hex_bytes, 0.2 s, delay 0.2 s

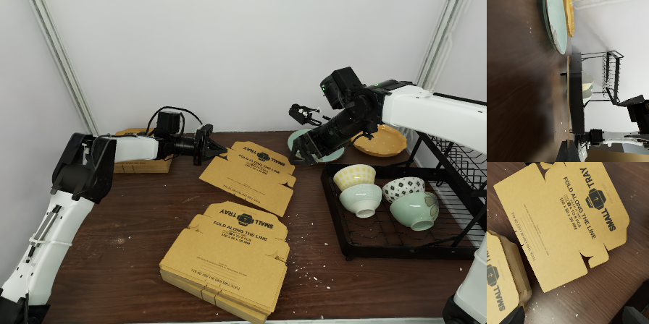R 140 459 567, -46 82 35, 74 14 66, 81. L -74 563 721, 98 18 0, 17 -98 -12, 1. Camera 654, -1 65 76, 100 2 0

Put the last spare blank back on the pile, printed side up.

7B574E81B8737C27E92557FD7FD7FB7FB7F3805FFF
